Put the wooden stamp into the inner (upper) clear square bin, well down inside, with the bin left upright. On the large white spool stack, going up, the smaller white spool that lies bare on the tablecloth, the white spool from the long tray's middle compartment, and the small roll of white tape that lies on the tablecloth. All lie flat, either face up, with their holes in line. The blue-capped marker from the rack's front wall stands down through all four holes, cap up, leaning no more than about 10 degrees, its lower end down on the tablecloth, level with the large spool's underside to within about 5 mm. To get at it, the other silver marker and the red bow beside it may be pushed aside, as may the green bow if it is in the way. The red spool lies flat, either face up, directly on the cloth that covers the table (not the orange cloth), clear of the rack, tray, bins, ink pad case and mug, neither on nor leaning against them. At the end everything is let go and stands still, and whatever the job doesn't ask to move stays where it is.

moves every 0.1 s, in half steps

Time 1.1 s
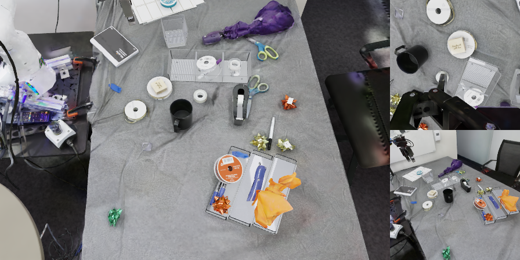C563 R449714460514597481476522594087e329613444

R506498494503514501500
R512496488507526500500
R528536473513546502500
R544578461517560504500
R558626453519566505500
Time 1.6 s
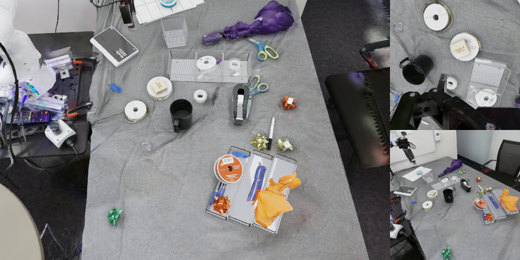C563 R451719456510598483496518598087e335612445

R567658452519566505500
R569678455520564506500
R565682457519562505500
R564676463519564505500
R561668465518566503500
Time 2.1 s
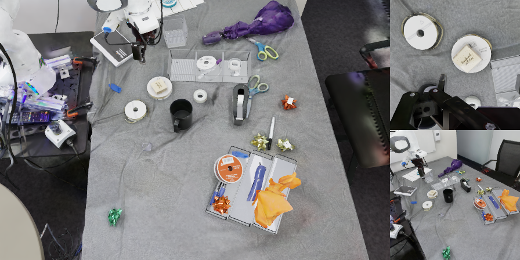C563 R459746447503599490530508595087e363612445

R551636476518562503500
R540610485515556502500
R530574496512542500500
R523548500509532499500
R515524502506520499500
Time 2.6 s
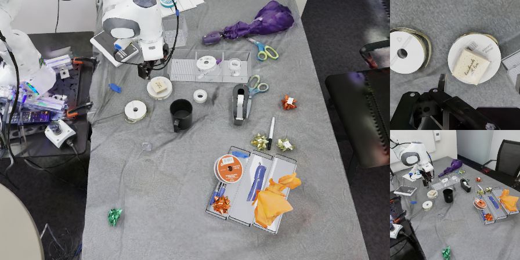C563 R465768444499600499558502581087e385618441

R512508500503512498500
R509500499501508497500
R509496499501506497500
R506498499501506497500
R506498499
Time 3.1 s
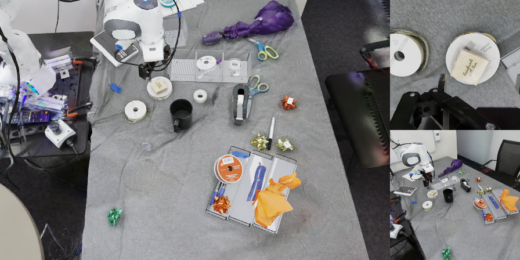C563 R465769444499600499560501580087e386619441

R504498500
hold
hold
hold
hold
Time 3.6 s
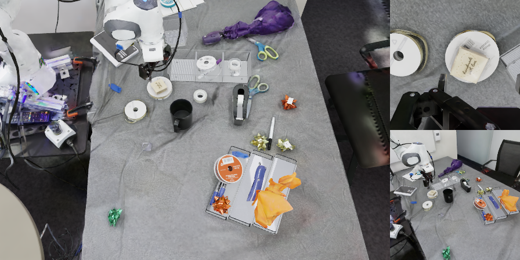C563 R466768444500600500562500578087e386619441

hold
R500506496500514500482
R502512492500530500482
R503518489500542500485
R503522489500548500495
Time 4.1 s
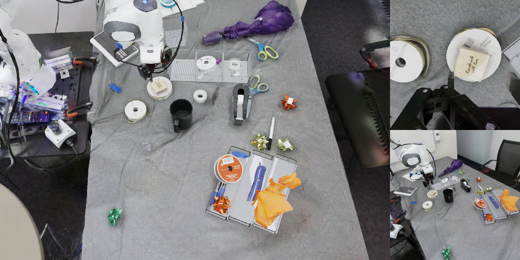C563 R466769443500600500573500568069e387620441

R503534489501544502500
R504542488501540502500
R505552492501526502500
R505554497500514500500
R503550501
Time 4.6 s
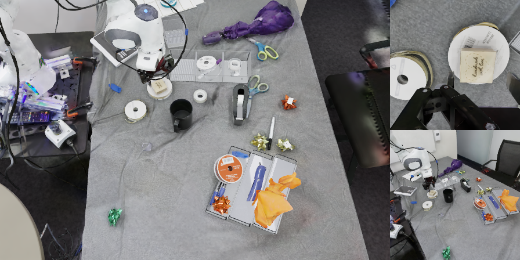C563 R466776441500600500585500553069e392622440

R504544502
R504536502
R504526502
R503522501
R503522501
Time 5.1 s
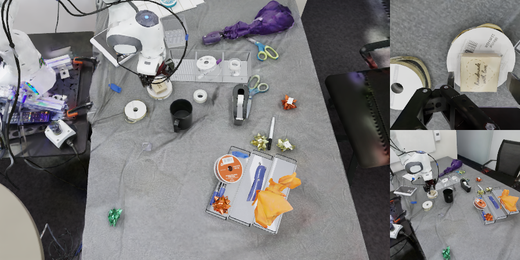C563 R466781441500600500586499552069e396625440

R500524500
R500524500
R500518500
R501512502
R503508501
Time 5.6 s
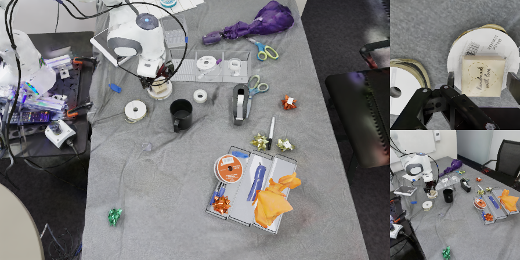C563 R466784441500600501586499552069e398627440

R503504501
R501504502
R501504502
hold
hold
hold
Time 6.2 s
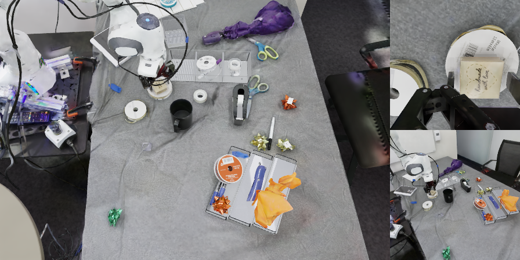C563 R466784441500600500586500552069e399627441

hold
hold
hold
hold
R499498498500500500472
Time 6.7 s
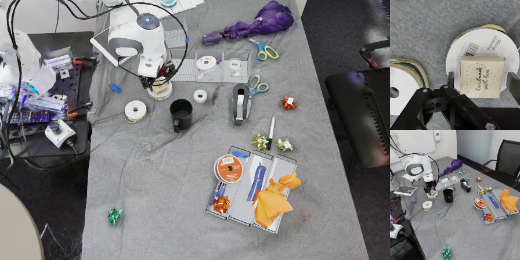C563 R466785441500600500585500552068e399627441

R499498498500500500472
R499498498500500500475
R500498500500500500485
R500498500500500500491
R500498500500500500491
R500498500500500500491
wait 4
R500474500
R498448501
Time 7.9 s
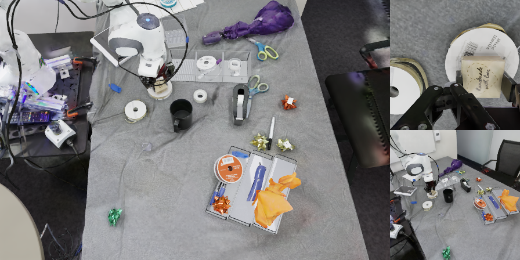C563 R467784441501600500585500552050e398626441

R499414510501494502490
R495388519499488503490
R497388556500464504490
R500398587500442504490
R504420624500432504490
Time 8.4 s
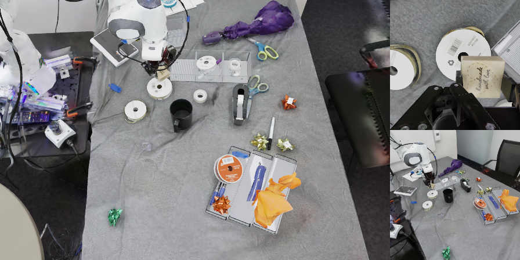C563 R470768448501600499576499565050e388620443

R510436646500428504490
R515452653500424504490
R519458648500420504490
R522462642499420506490
R524466638499418506490
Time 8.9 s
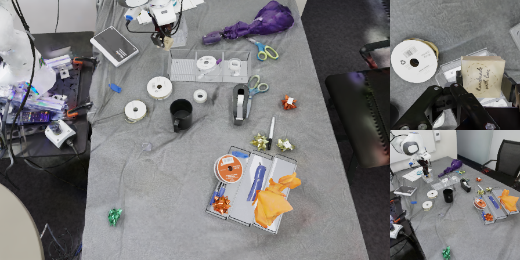C563 R473758476502600500538500593050e385619449

R529470646499420506490
R532476654499422506490
R530492641500426507490
R527504624500428507490
R522524590500440507490
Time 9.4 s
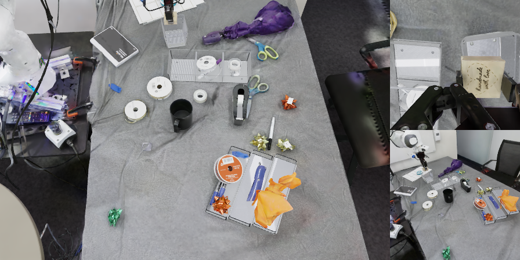C563 R478753502503600499493501600050e390622454

R517540562500454507490
R510544536500470507490
R505544520501482506490
R504530514501490506490
R503516512502492503490
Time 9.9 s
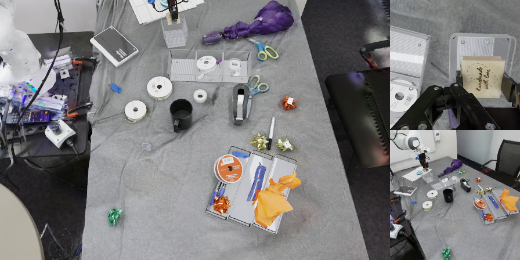C563 R479759507501600499480501598050e396626456

R505506511501494502490
R502502511501494502490
R501502509501494502490
R499504510501494502490
R498504508
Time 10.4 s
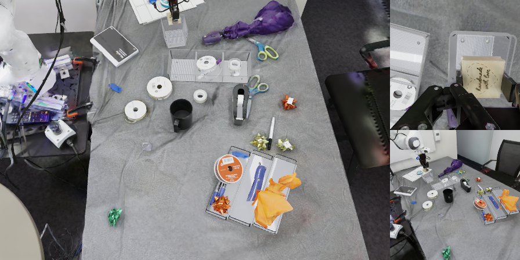C563 R480759507501600499478501598050e397627456

R497504507
R498502504
hold
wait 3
R498522501501506502490
R498546504501512502490
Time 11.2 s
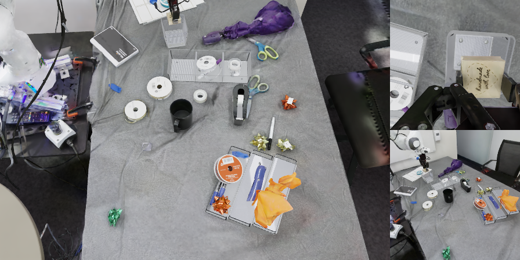C563 R480760508500600499477501597050e398628456

R499568506501512502490
R503576505502510499490
R508566505501508497490
R513556502500506496490
R514544501499504494490
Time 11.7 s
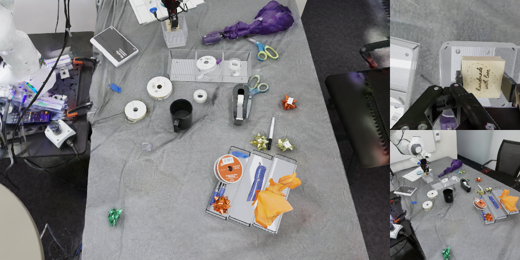C563 R478772509497600500480499598050e403632457

R514536501500504493490
R512530500500504493490
R511526498499504494490
R510524496499504494490
R511522498499504494490
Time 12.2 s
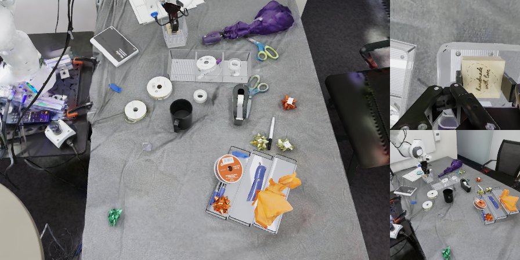C563 R478777509497600500480499598050e406635458

R510524496499504494490
R510520496499504494490
R510516496499504494490
R511510498498504492490
R511506498498504492490
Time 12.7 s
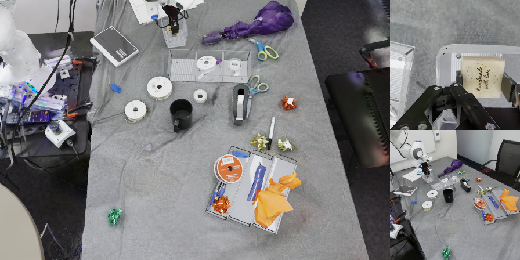C563 R478779509497600500480499598050e407636459

R511504498499504494490
R509502499500504493490
R508502498500502496490
R503502498
hold
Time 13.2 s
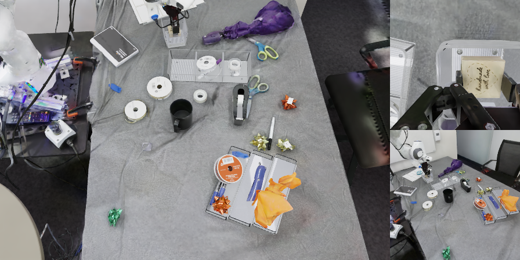C563 R479779509499600500481500598050e407637459

hold
hold
hold
hold
R496500498500500500514
R496500498500500500505
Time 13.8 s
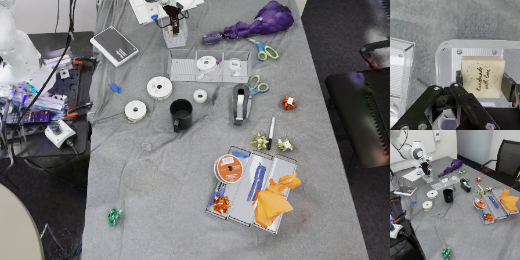C563 R479780509499600500481500598054e407637459

R496500498500500500505
hold
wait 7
R498472497
R496444498
R493412497
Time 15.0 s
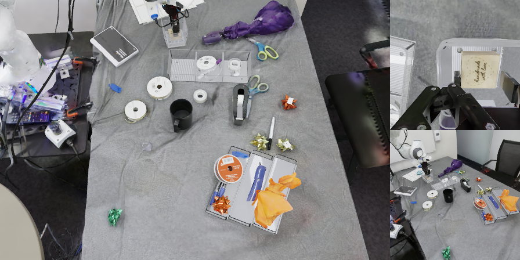C563 R480777509501600500481500598055e405635459

R487390494
R473390472500508504532
R460398450501512506532
R442438406501516506529
R429472373501516506520
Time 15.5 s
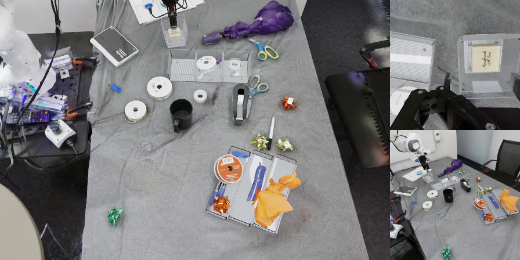C563 R478762500502600499488502599081e395625455

R419500350502514508511
R420514343503514505500
R424516342504516502500
R427516348504516500500
R429514351504518500500
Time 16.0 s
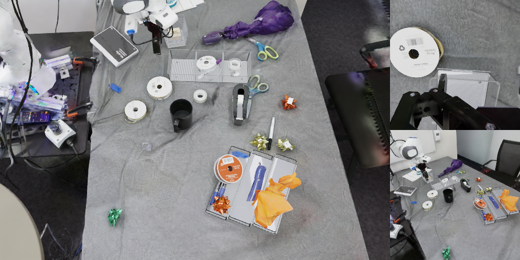C563 R465766470500600498500502600087e386619447

R430512353504518500500
R435512352504518500500
R436512351504518500500
R439514352503516498500
R442516353503514498500
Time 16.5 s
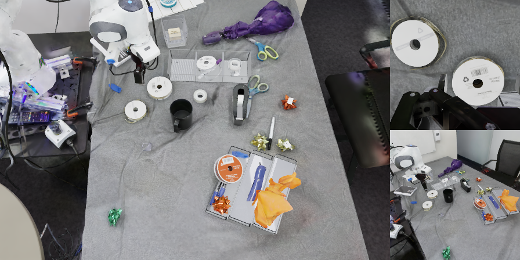C563 R453770440499600498514502599087e380617440

R447524364503514498500
R452530372503514498500
R466542403503514498500
R479554428503514498500
R496554463504510500500
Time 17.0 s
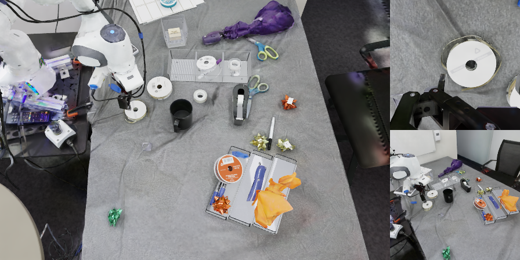C563 R443776419500600498525502597087e381617434

R504552483504508500500
R511536495
R517522497
R518512496
R520506495
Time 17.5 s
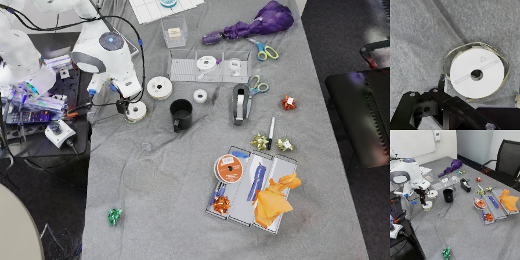C563 R441781418500600499527501596087e385620432

R522504494
R520506495
R518506496
R511506498
R506506501
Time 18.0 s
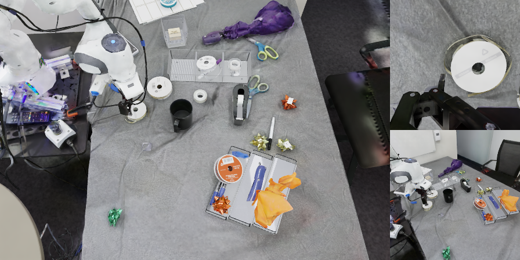C563 R444781417501600500528500596087e387620432

R501504502
hold
R497498502
R497496502
R496496500
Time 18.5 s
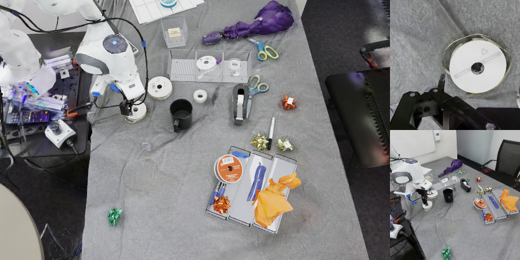C563 R444782417500600500527500596087e388621431

R496496500
R496496500
R496496500
R496496500
R498496501
R498496501
R498496501
R500516500
R500532500
R503538501
R503548501
R508550498
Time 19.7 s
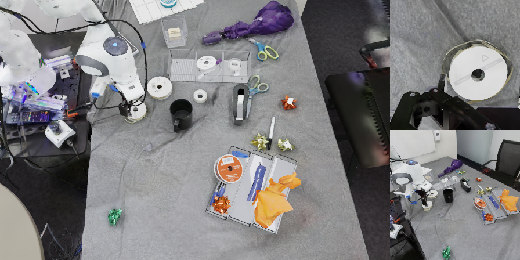C563 R443785418498600501527500596087e390622431

R512550497
R514548496
R513542494
R513538494
R513536494
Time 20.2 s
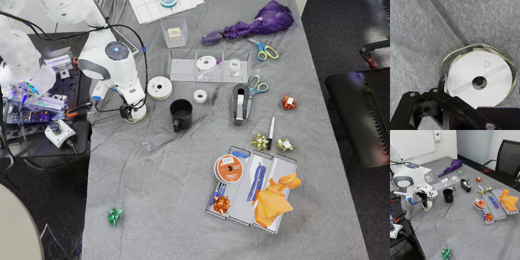C563 R443790418498600501527499596087e395625429

R510536494
R510534494
R510530494
R512524493
R512520493
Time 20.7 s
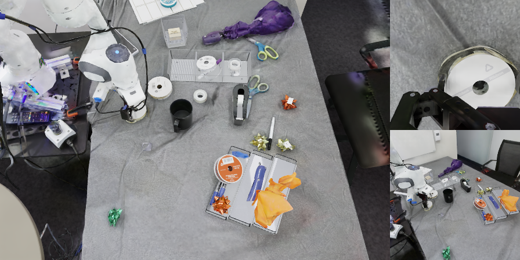C563 R442792418498600502527499596087e397627428

R511516491
R509516492
R509516492
R509516495
R506512499
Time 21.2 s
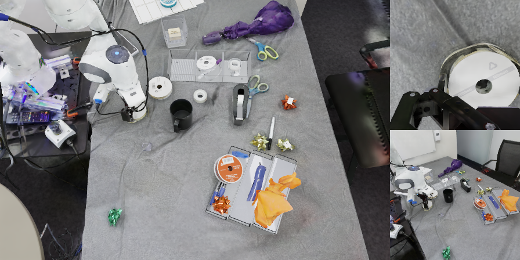C563 R443794417500600501527500596087e398628428

R504508500
hold
hold
R500496500
R498496501
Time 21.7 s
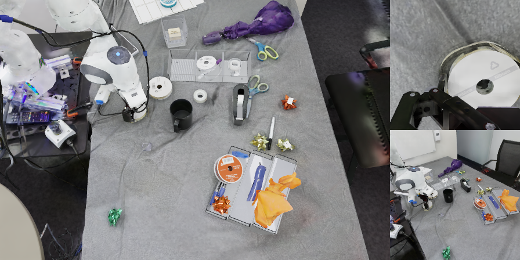C563 R444795417500600500527500596087e400630428

R498496501
R498496501
R498496501
R498496501
R498496501
R498496501
R498496501500498500486
R498496501500498500486
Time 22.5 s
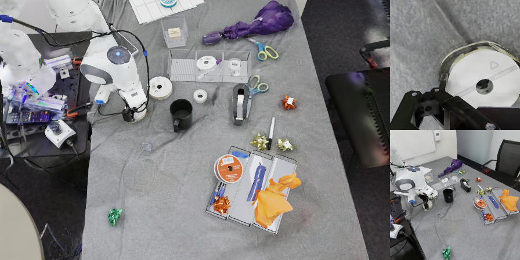C563 R444795417500600500527500596084e400630428

R497496499500498500489
R496498500500500500491
R496498500500500500491
R496498500500500500491
R496498500
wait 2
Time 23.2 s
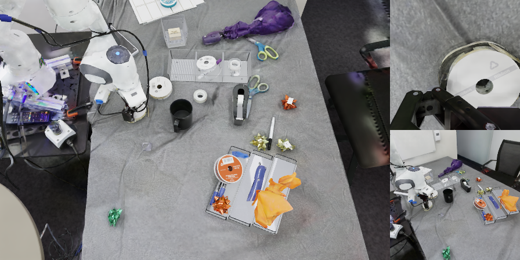C563 R444795418500600500527500596083e400629428

hold
R504476502500498500490
R507452507500496500490
R528428534500488500490
R547412561499478503490
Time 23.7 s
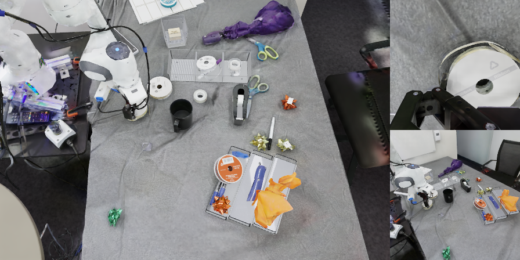C563 R446789419501600500524500597083e396626430

R569414594500474504490
R586422614502476503490
R592444615502478503490
R592466608502480503490
R575504583500480504490
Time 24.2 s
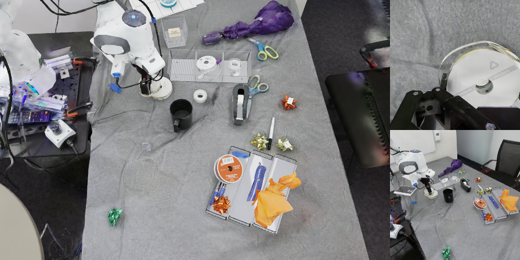C563 R459776436502600500510500600083e389621438

R558534560500480504490
R538550535500486504490
R523558519501490506490
R520546509500494504490
R520534506
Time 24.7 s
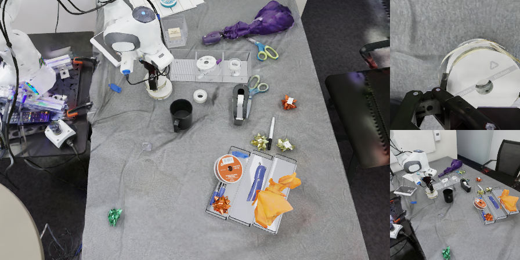C563 R464780443500600499501501600083e394624440

R520522506
R520516506
R520516506
R519516505
R516516507
